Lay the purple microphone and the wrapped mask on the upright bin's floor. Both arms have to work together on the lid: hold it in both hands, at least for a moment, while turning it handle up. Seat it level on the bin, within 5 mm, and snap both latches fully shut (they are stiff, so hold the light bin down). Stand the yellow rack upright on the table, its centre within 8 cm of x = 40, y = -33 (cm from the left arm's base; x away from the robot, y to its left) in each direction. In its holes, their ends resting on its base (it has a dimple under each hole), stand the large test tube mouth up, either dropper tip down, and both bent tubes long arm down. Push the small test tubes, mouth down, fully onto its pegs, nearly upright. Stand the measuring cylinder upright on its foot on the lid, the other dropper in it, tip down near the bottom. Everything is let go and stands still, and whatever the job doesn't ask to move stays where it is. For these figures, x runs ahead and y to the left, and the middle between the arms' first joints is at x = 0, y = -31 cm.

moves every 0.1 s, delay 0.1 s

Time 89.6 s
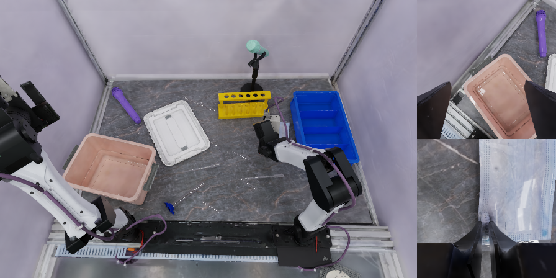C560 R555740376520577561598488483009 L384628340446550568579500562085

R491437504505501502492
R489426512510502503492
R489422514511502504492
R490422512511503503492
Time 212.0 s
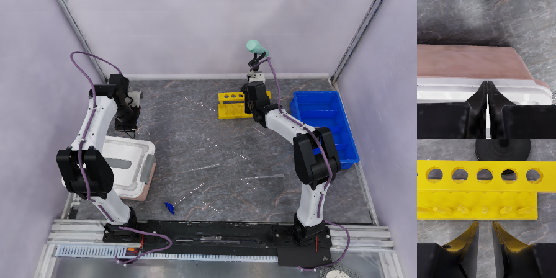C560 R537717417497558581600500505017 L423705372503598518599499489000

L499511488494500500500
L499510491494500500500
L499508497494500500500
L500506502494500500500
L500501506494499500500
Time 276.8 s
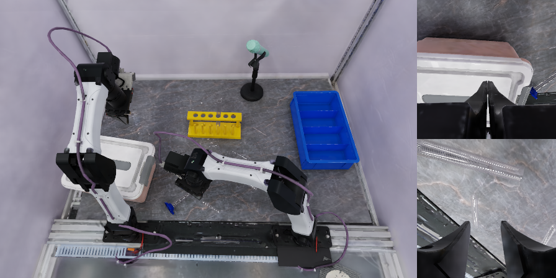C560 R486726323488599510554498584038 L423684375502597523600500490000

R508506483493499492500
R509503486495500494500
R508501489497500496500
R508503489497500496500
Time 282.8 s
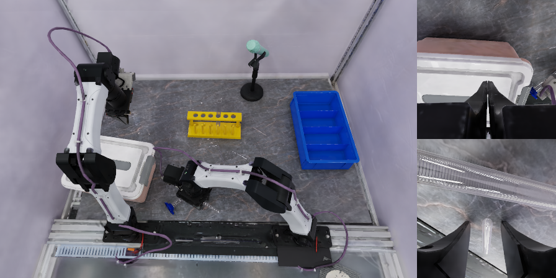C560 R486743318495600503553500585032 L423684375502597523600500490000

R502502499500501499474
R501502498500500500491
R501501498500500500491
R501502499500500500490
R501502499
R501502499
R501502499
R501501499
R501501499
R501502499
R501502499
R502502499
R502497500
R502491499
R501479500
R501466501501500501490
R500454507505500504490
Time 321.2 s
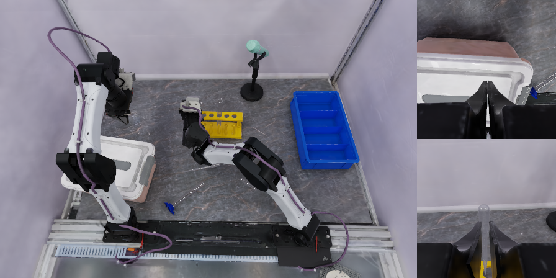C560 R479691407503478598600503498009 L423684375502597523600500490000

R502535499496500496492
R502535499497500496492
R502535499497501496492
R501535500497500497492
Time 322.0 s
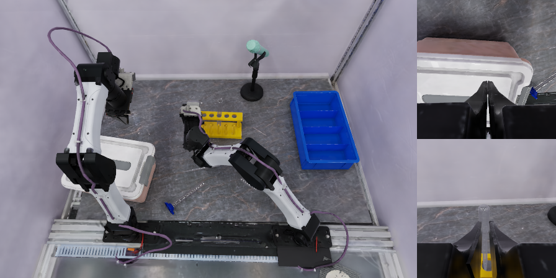C560 R479697407503479598600503498009 L423684375502597523600500490000

R502536500497500496492
R501536499496500496492
R502534499496500496492
R502533499497500496492
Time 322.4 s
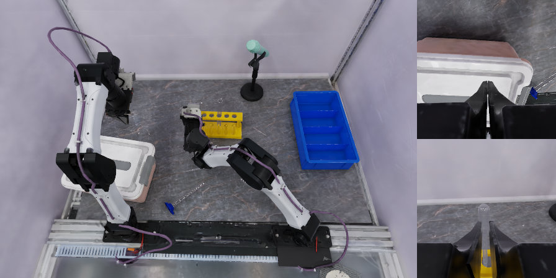C560 R479700407503479598600503498009 L423684375502597523600500490000

R502532499497500496492
R502531499497500496492
R502528499496500496492
R502525499497500496492
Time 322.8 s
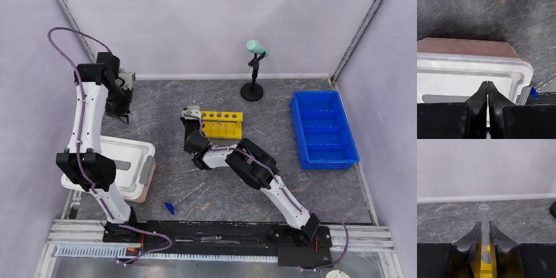C560 R479702407503478598600503497009 L423684375502597523600500490000

R502524499497500496492
R502524499497500496492
R502523499497500496492
R501517499497500497492
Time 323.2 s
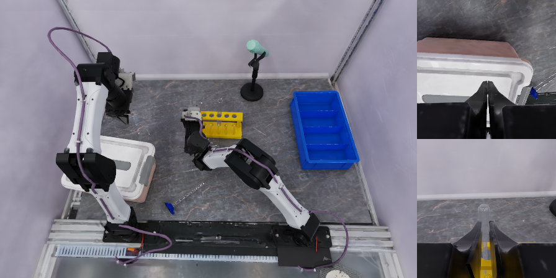C560 R479705407503480598600501497009 L423684375502597523600500490000

R501506500
R500506500
R500506500
R500506500
R500506500
R500505500
R500500500500500500492
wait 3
R500500500500500500505
hold
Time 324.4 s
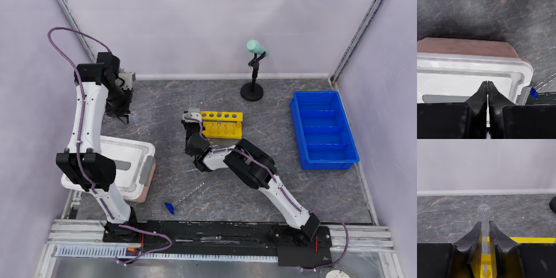C560 R480707407502480598600501498009 L423684375502597523600500490000

hold
hold
hold
R500500500500500500514
hold
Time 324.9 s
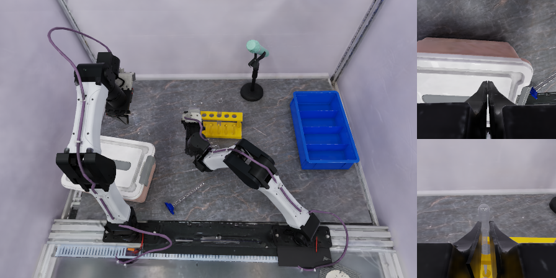C560 R480707407502480598600501498010 L423684375502597523600500490000

hold
R500494500501500502491
R500490500502500503490
R500490500502500503493
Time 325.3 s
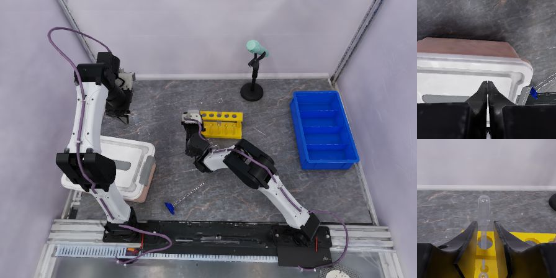C560 R480710407502482598600498498017 L423684375502597523600500490000

R500490500502500503500
R500491500502500503500
R500491500502500502500
R500491500502500502509
R500491500502500502509
R500492500502500502506
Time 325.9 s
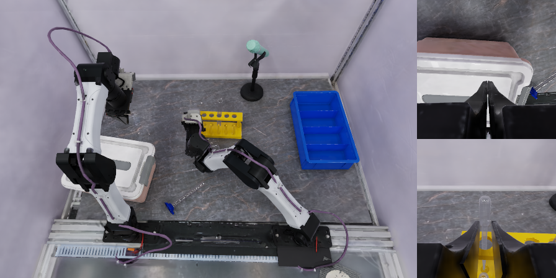C560 R480709407502482598600499498018 L423684375502597523600500490000

R500493500
R500494501
R500495501
R499496501
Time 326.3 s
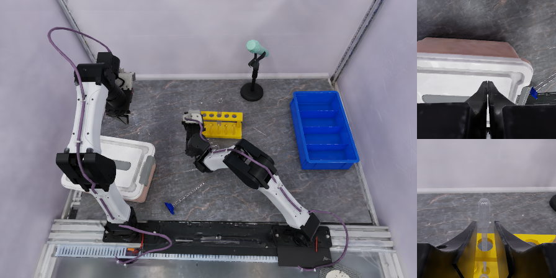C560 R480708406502480598600501498022 L423684375502597523600500490000

R499496501
R499496501
R500497501
R500498500
R500498496
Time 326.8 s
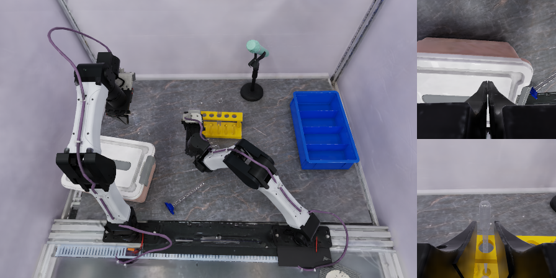C560 R480708407502480598600501498022 L423684375502597523600500490000

R500497492
R500494483
R500491474
R501484469
R502476469
R504470476499502499500
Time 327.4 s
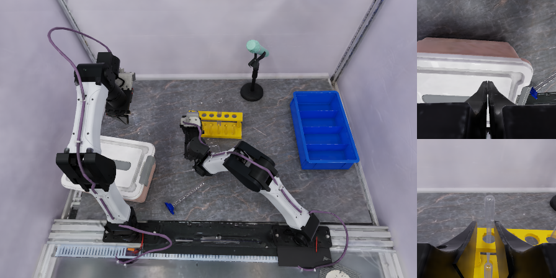C560 R478705401500480598600500500022 L423684375502597523600500490000

R506471481498502497500
R506482483495500492505
R504496483493498487505
R504509481490496482507
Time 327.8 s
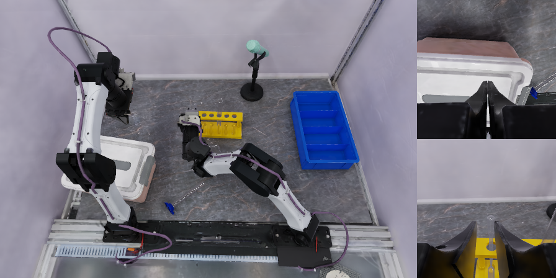C560 R478693395500478597600503501024 L423684375502597523600500490000

R504516480488495479500
R507521478487493476505
R509521477486491475500
R512524476485489475500
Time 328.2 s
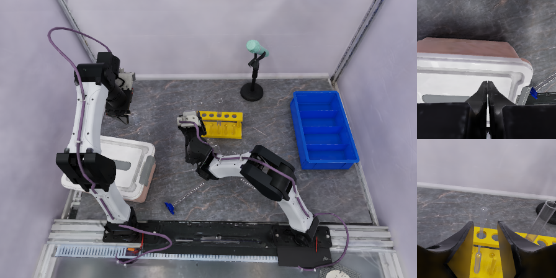C560 R480693390494486599599488505030 L423684375502597523600500490000

R514527476483488476500
R515531476481488477500
R517535477480488477500
R521539476479489477506
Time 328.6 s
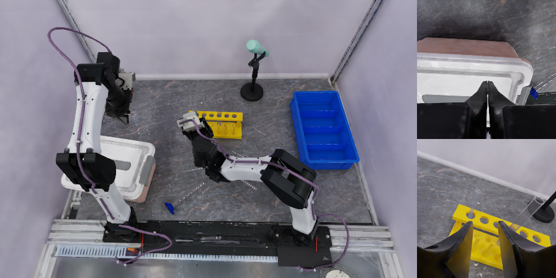C560 R484693384482501598594471517031 L423684375502597523600500490000

R526544476477490477506
R529545476476491477505
R532545476475492478500
R534544477475493479500
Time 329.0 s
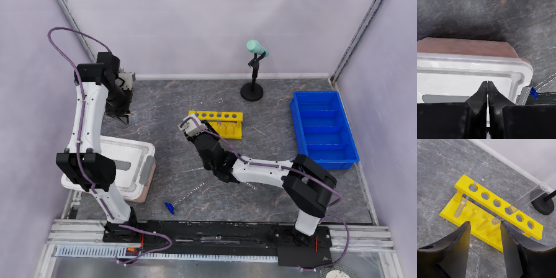C560 R488698377472521594585460534037 L423684375502597523600500490000

R535545476474493479500
R535545474473494480500
R535543473473494481500
R534538473473495482500
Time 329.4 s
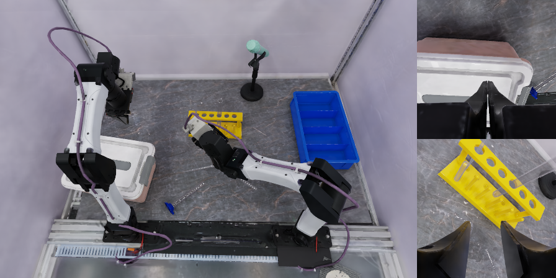C560 R495705372470544584574456550037 L423684375502597523600500490000

R533530473473496484500
R531525474474497486500
R531523473473498487500
R532524472473498487500
